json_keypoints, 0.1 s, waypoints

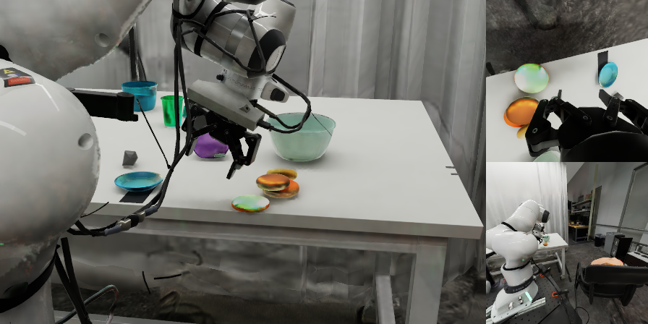R 684 -255 55, 19 34 -92, 47 79 39, 88. Camera -411 -131 442, 93 -16 -33, -17 -99 0
{"arm": {"points": [661.8, -295.7, 165.3, 658.5, -297.3, 33.8, 709.5, -212.1, 75.7]}}

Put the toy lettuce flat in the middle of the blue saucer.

{"arm": {"points": [631.5, -300.1, 174.3, 613.8, -318.5, 45.2, 675.0, -232.7, 69.9]}}
